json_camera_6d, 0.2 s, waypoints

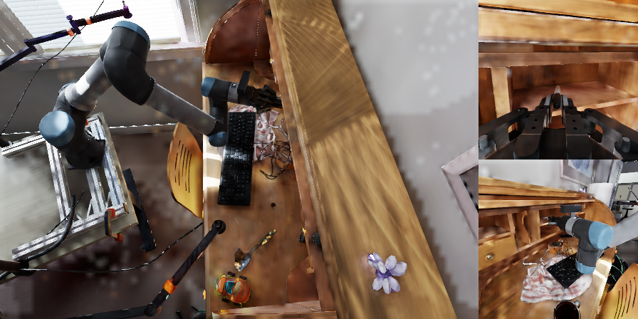R 153 -209 963, 96 25 -11, -27 86 -44, 12. Camera 1030, 0 -46 -89
{"arm": {"position": [0.153, -0.209, 0.963], "rotation": [0.015, -0.453, -0.891, -0.269, 0.857, -0.440], "gripper": 0.012}}

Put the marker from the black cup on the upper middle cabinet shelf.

{"arm": {"position": [0.189, -0.195, 0.968], "rotation": [0.006, -0.454, -0.891, -0.265, 0.858, -0.439], "gripper": 0.000}}
